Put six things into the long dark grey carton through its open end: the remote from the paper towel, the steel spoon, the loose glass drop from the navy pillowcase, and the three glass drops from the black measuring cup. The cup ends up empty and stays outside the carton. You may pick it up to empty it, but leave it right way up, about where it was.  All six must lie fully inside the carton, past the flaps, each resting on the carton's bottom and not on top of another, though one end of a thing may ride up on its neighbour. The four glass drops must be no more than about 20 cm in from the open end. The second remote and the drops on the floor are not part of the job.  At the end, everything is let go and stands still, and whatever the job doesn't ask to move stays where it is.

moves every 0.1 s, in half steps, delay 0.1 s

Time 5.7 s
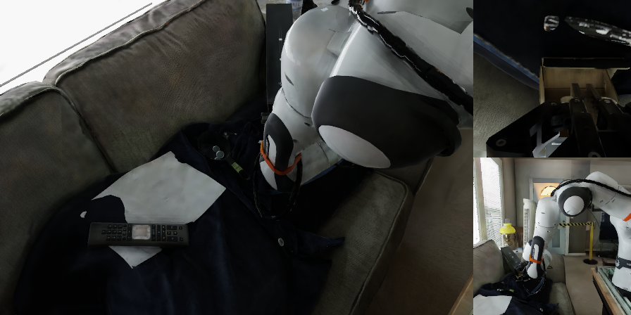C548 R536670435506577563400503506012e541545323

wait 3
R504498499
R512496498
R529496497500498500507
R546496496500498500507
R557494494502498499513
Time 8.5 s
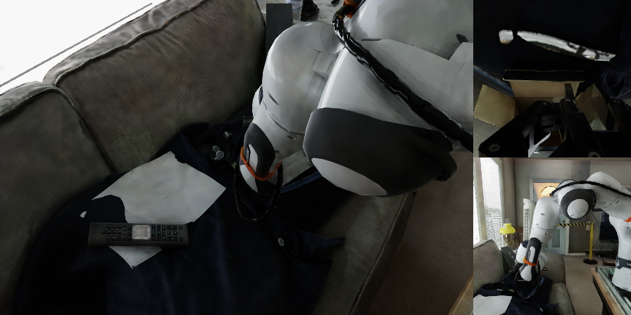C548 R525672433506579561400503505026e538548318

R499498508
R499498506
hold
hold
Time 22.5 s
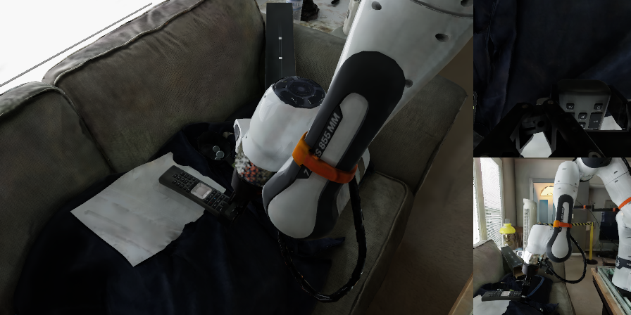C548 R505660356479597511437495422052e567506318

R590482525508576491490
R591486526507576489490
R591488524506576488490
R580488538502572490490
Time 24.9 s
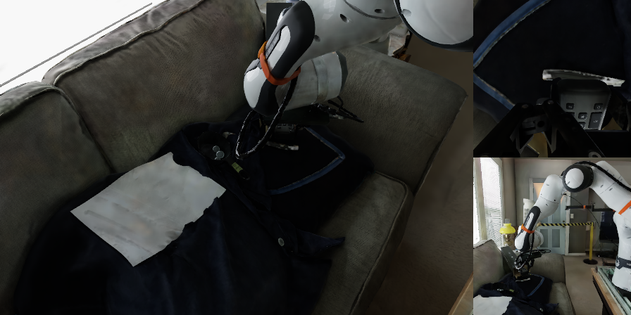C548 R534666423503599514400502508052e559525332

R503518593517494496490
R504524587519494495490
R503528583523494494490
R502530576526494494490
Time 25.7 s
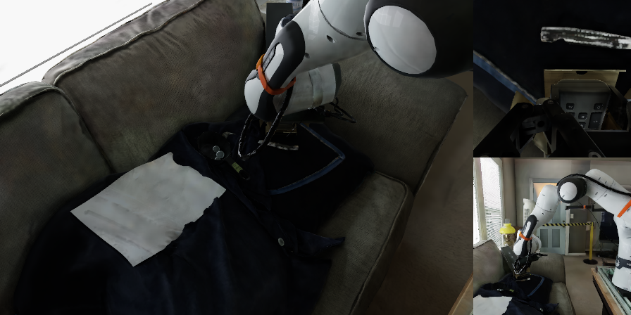C548 R535672435504597524400502507052e557534337

R496506537515496496490
R497504534515498496490
R498502533513498497490
R497502531513498497490
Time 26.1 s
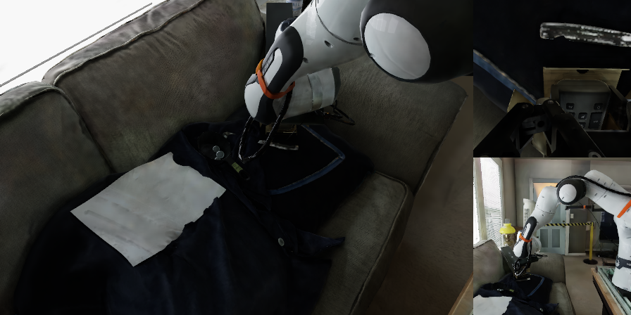C548 R535673437504597526400502507052e556536337

R497502531513498497490
R497502525512498496490
R498504517507498496490
R499502508
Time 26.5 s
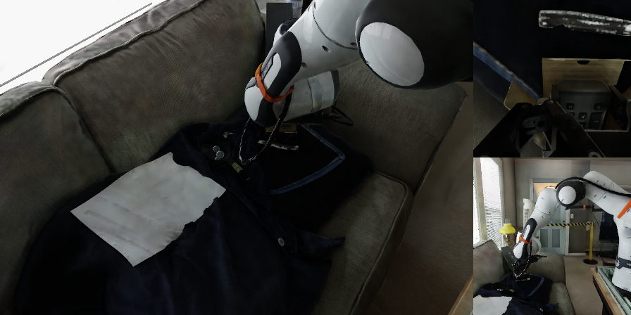C548 R534673440505595530400503506052e555537337

hold
R501496502
R503496500
R502496499
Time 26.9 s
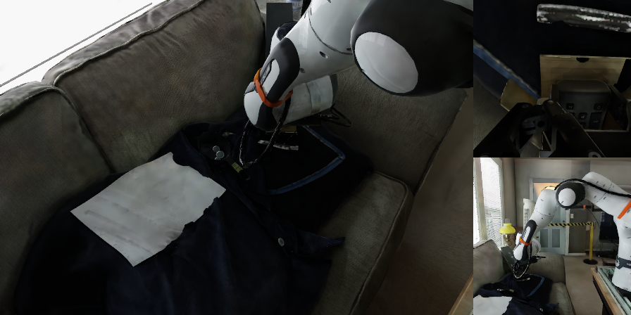C548 R534673441505595532400504506052e554538337

R502498496
R502498496
R501498494
R502498496
R502498496
R501498494
R501498494
R501498494
R501498494
R501498494
R501498494
R499498496
R498498494
R498500494498500501514
R499500496498500501512
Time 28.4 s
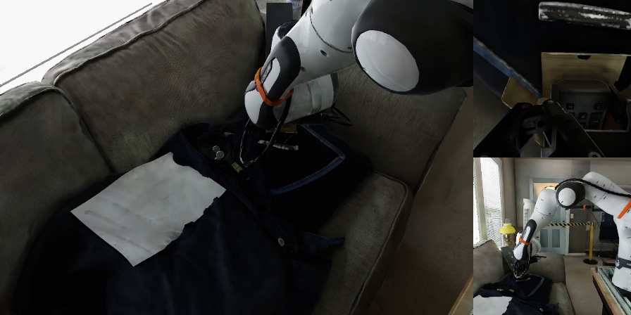C548 R534673441505595532400503506052e555538337

R500502497500500500512
R502502499499500498507
R502504499
R502506499
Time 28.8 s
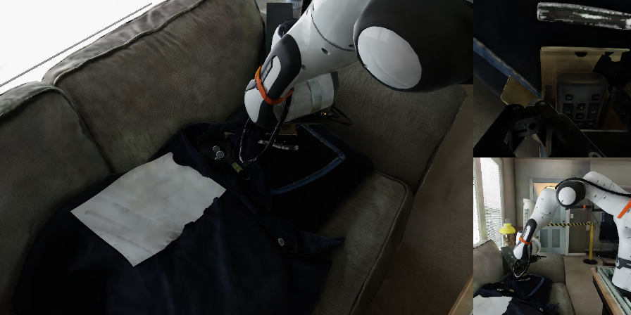C548 R534672440505595531400503506064e555537337

R502504499
hold
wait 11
R503502503
R500502503
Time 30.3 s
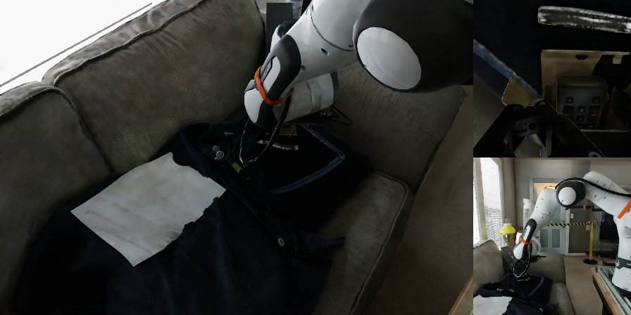C548 R534673440505595531400504506064e555538337

R500502503
hold
hold
hold
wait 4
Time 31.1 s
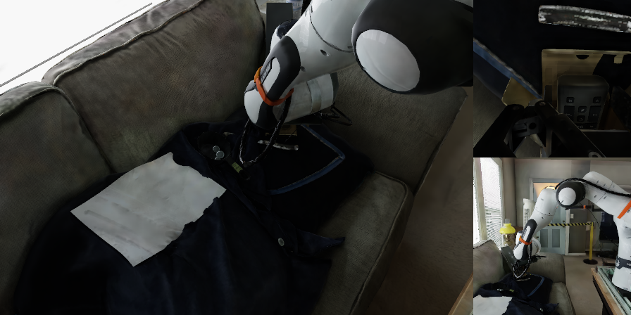C548 R534673440506595531400504506064e554538336

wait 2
R500494497
R499488493503500500500
R499474486506500501500
R495460475511500501500
R497452464518500500500
R498448450524502501500
R502458442528502500486
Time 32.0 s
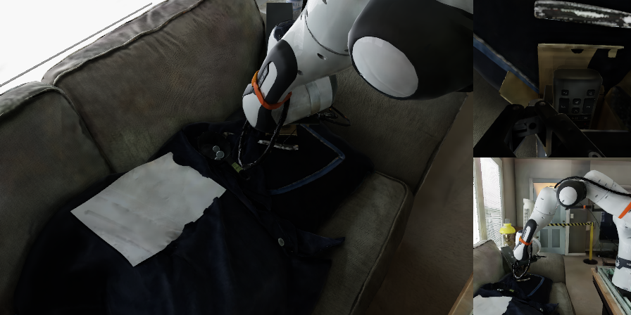C548 R533669440506592538400504506064e551537332

R505468439531500500486
R510482448530500502468
R516490459527500501479
R519498476524502501464
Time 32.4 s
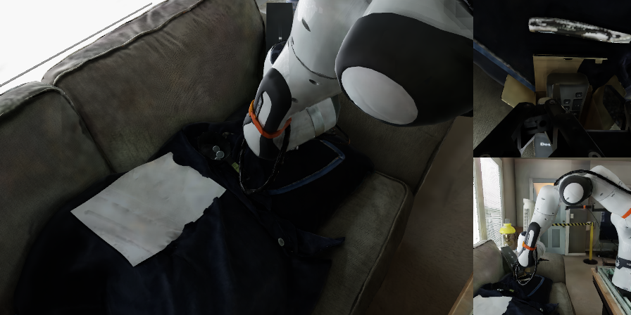C548 R531667433506587550400504506041e546536325

R521504491521502501472
R518514500518500500477
R517520505516500500487
R515526509513500500500
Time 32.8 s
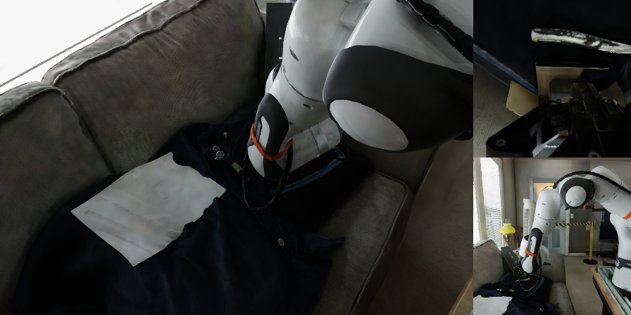C548 R532669432507583556400504507008e542540322

R512528511511500501500
R504522512511500501500
R502516512510500502500
R502508509507500502500
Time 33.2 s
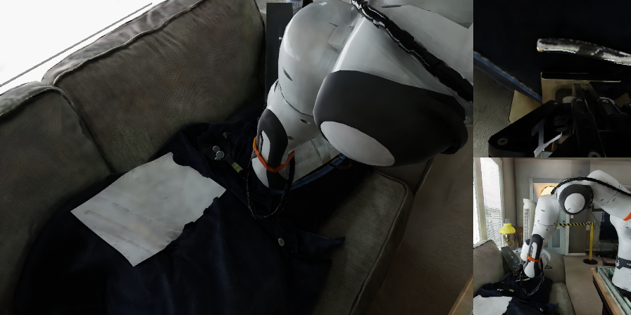C548 R534674432508581558400504507008e541544322

R501500507507500502500
R502496509507500502500
R503494513510500502500
R505492525515500503500
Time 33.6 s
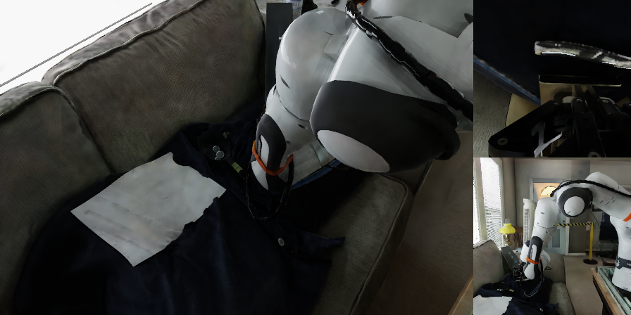C548 R533674433507581558400504506008e541546322

R506492536521500501500
R509494549527500501500
R508494558533500499500
R507496559533498499500
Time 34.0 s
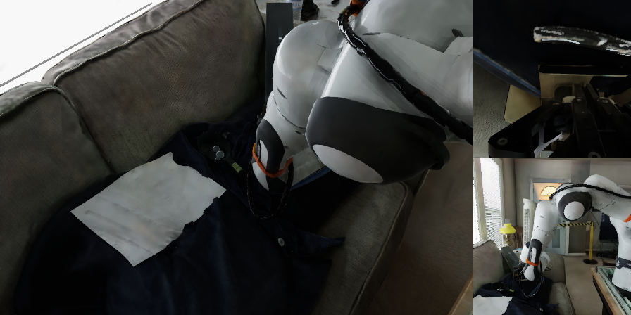C548 R534673438508576565400504507008e539552322

R505494560533498499500
R504496549528498500500
R504494540524498501500
R504492527518498500500
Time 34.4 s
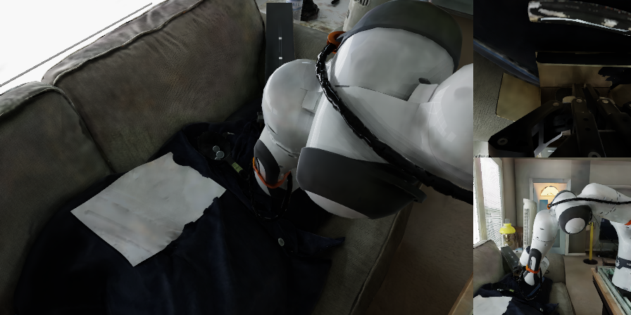C548 R534674444508569572400504507008e537560320

R505490519513500500500
R506488513508500501500
R508488509507500502500
R508490506507500502500
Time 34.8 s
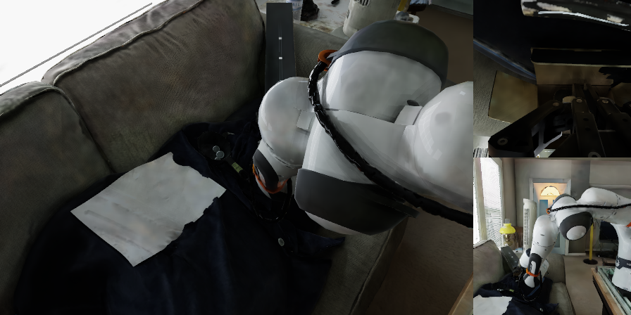C548 R533674446508566575400504507008e536565319

R511490507507500502500
R509492505
R508494504
R507496502
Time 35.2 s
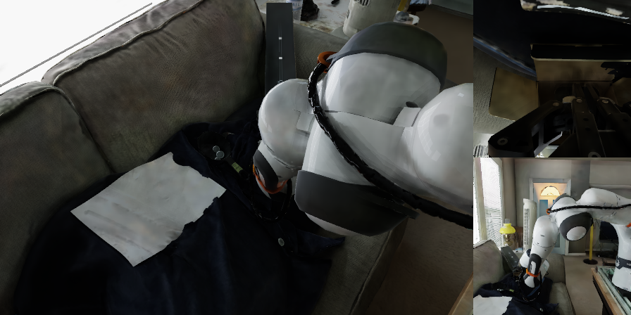C548 R534673447507564576400503507008e536565319

R506498501
R504498499
hold
hold
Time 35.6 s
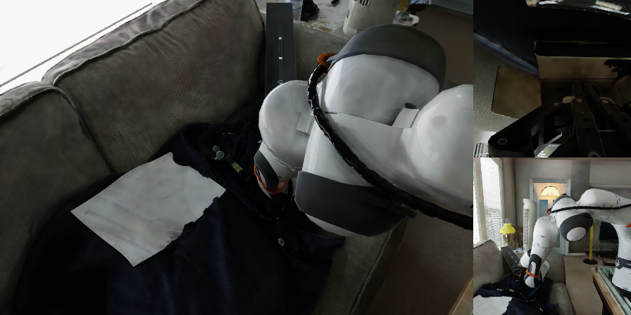C548 R535672447507563577400503507008e536565319

hold
R499502496
R499502496
R499502496
R499502496
R499502496
R499502496
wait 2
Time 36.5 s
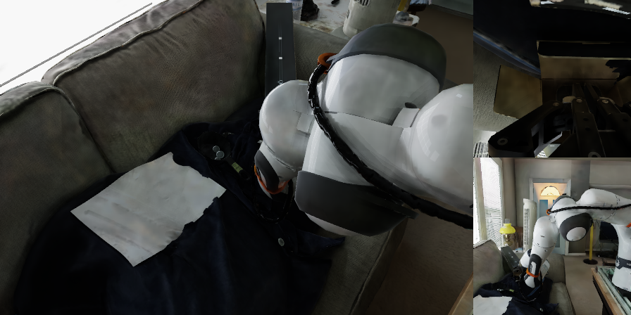C548 R535673447507564577400503507008e536565319

hold
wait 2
R499494496
R500492490
R498480476
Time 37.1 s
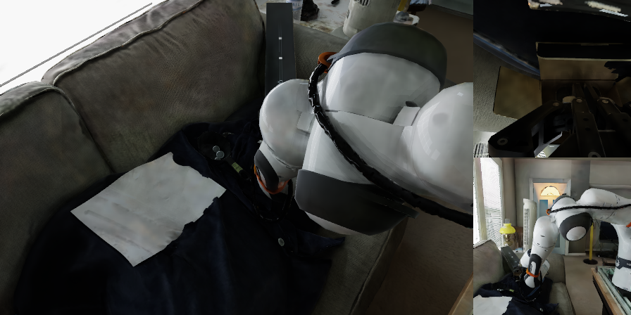C548 R535673447507564577400503507008e536564319

R497470461
R495452440494500499500
R493438418489500499500
R495434409478494495500
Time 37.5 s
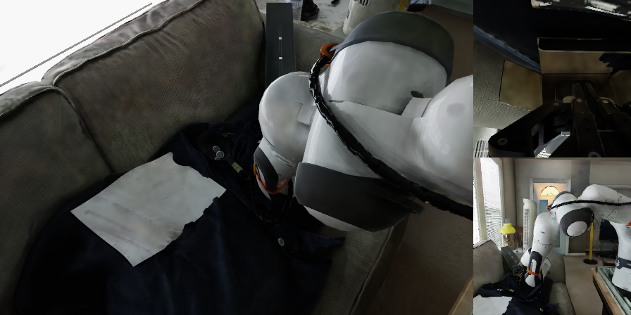C548 R534669443507564576400503506008e536559318

R499434403470486491500
R509454416462472482500
R521472431457460473500
R532492448456448469500
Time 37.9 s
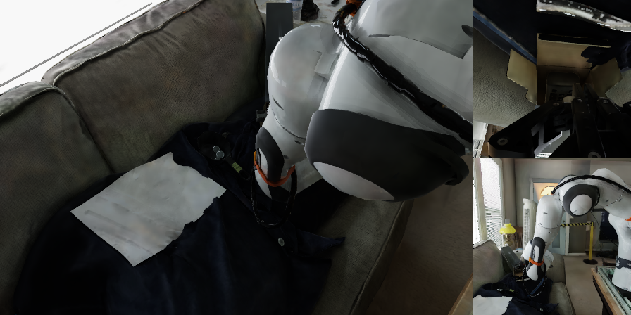C548 R531661431503573568401510493008e540540317

R538504461459440466500
R539512468462434466506
R540518470466432468506
R539522468470430470508
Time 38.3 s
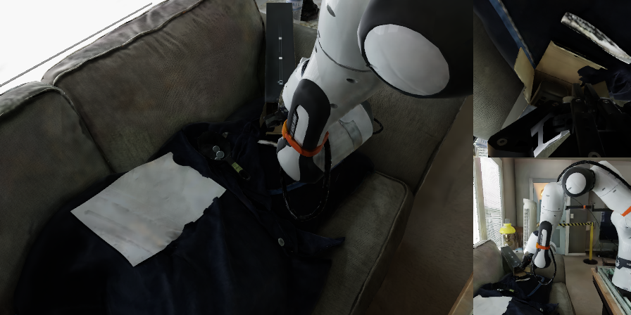C548 R534660427495583556409520463012e552527326

R539526466473428470500
R541530464479426471500
R543534465483424473500
R547538462489424473505
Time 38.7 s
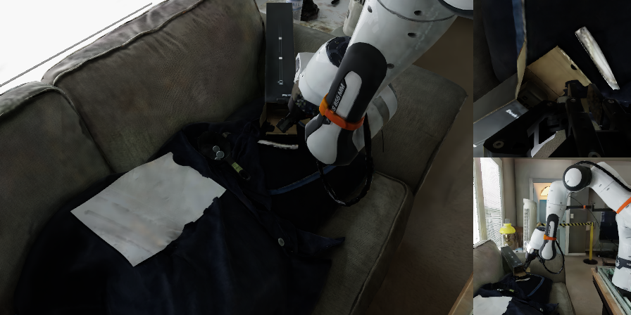C548 R537661424485589544438526426017e570520338

R548544461493424472505
R547546462497430474506
R542546463498436476500
R535542467498454481500
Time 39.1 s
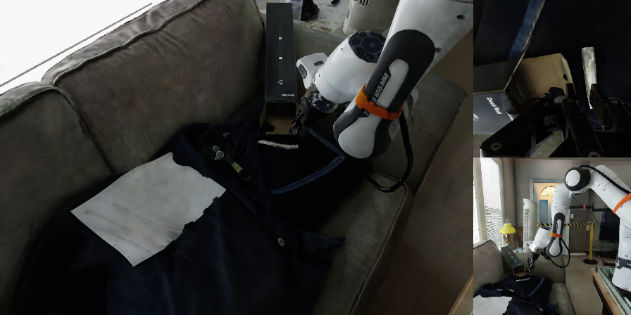C548 R541663422479590538474532409024e581519344

R530540470499468486500
R525538477497482490500
R521536478496492493500
R522536480495498494500
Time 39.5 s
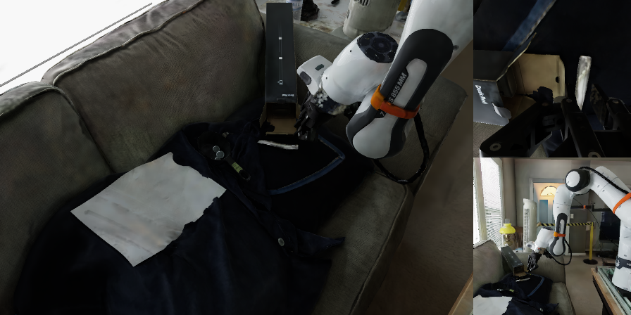C548 R542663421477590537488535407024e584519345

R522536480493502495500
R523538481493502495500
R523538481493502495500
R521536485493504495500
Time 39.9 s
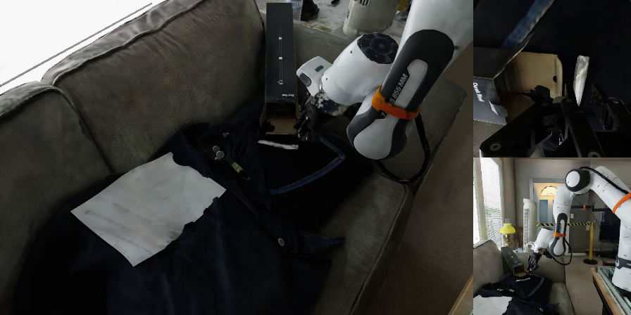C548 R542664419477591536491534407024e584520345

R518528493495506497500
R510518500497506497500
R504508505
R498500507
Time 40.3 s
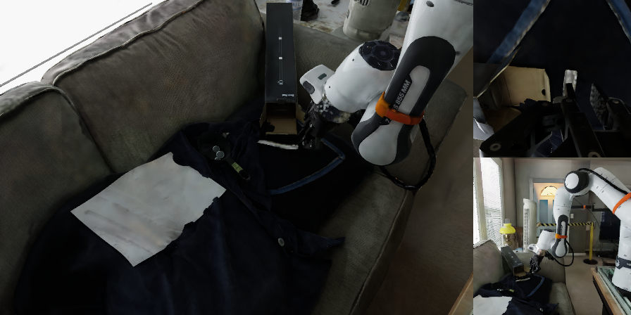C548 R545668417479592534489532406024e583521346

R494498508
R492498506
R498500504
R501502502
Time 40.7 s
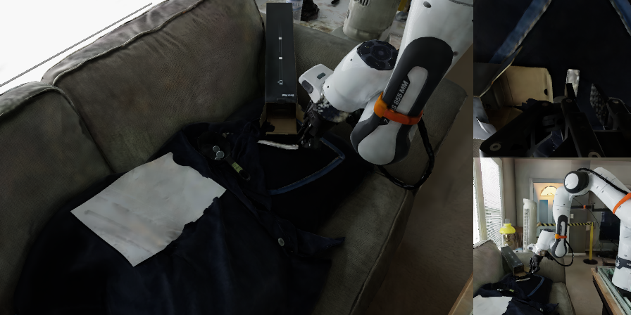C548 R544668418479592534489533406024e582521346

R503502500
hold
hold
hold
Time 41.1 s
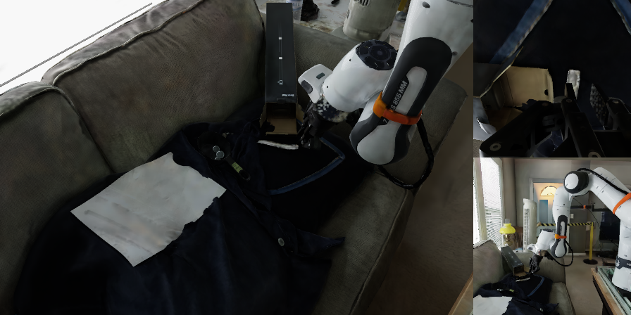C548 R545668418480592534489533406024e582522346

hold
R497508503498498501500
R495518507
R487540516497498503500
R482560522494498502500
R477568526493498504500
R476570527494498505500
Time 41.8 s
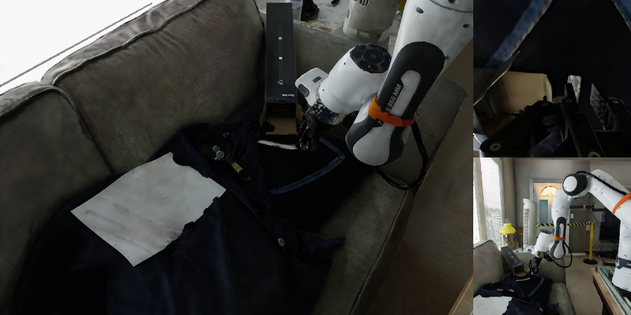C548 R543674420481593532490531405024e582526349

R480552526497498505500
R485536520
R487518513
R489506509
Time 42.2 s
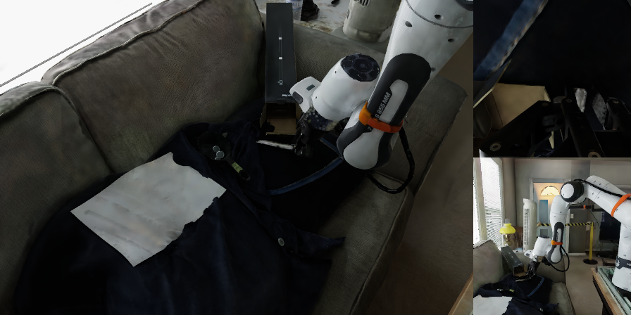C548 R542681422480593531489529405024e583532353

R491504508
R491504508
R491504508
R491504508
R491504508
R491504508
R489504506
R489504506495496504500
R489502506490496503500e566508524
R491500505484496505500
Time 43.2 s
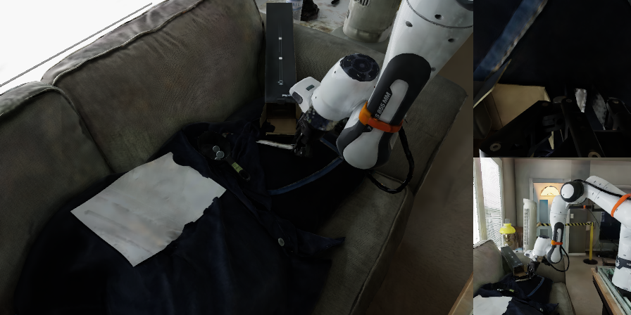C548 R542681422481594529489528404024e587532354

R490500503479496506500
R490500503479496506500
R490502503485496507500e577520522
R488504502488496507500
